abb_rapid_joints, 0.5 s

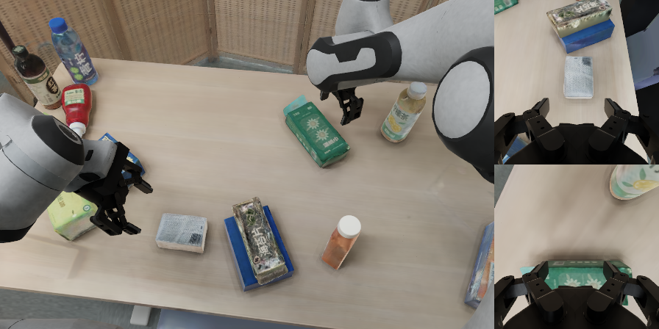R joints -7 38 19 -99 -17 136 30, 665 -144 77, 3 0 -100, -82 -57 -2, 85. L joints 8 -11 8 -164 -42 137 95, 314 253 111, 0 -50 -87, -100 0 0, 85. Camera -3 -4 812, 54 7 -84, 12 -99 0
T_ROB_R: MoveAbsJ [-7.3,38.4,18.8,-99.4,-17.3,136.4,29.9], vmax, fine, tool0;
T_ROB_R: g_MoveTo 84.9;
T_ROB_L: MoveAbsJ [7.8,-11.2,7.9,-164.3,-41.6,136.5,95.2], vmax, fine, tool0;
T_ROB_L: g_MoveTo 84.5;

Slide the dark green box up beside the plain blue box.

T_ROB_R: MoveAbsJ [-4.9,45.6,18.6,-95.2,-19.9,137.5,29.2], vmax, fine, tool0;
T_ROB_R: g_MoveTo 85.0;
T_ROB_L: g_MoveTo 84.9;
